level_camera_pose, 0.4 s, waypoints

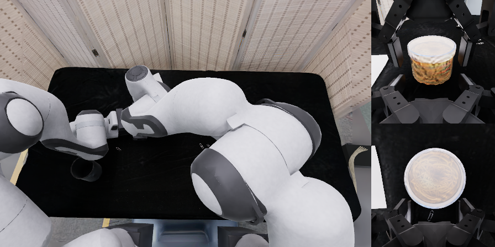R -151 806 382, 0 100 0, 29 0 -96, 85. L -163 838 377, 90 34 26, 28 0 -96, 85. Camera 861, -1 91 41, 100 1 0
R462702346500600500529500404085 L459709344590534526528500404085

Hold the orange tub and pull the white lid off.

R465701346500600500528500404085 L459710344590534526528500404085
